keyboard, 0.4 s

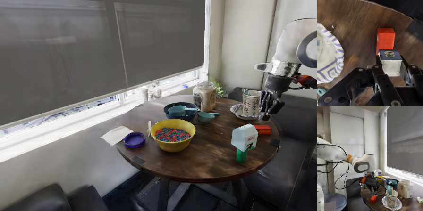R 403 325 591, -17 98 3, -17 0 -99, 30. Camera 405, -3 38 92, 100 8 0

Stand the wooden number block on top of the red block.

> d1 f14 e1 x30
